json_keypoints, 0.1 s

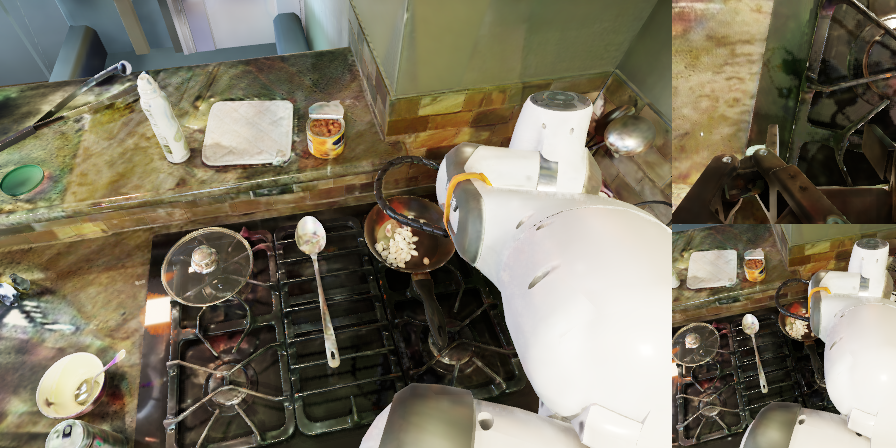R 470 -329 167, -13 -10 -99, -21 97 -7, 64. Camera 155 50 814, 58 -10 -81, -18 -98 0
{"arm": {"points": [485.2, -316.6, 285.1, 478.5, -369.7, 169.7, 460.8, -287.7, 163.7]}}

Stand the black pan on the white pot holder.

{"arm": {"points": [486.0, -268.9, 285.1, 486.2, -326.6, 171.8, 466.2, -245.6, 161.7]}}
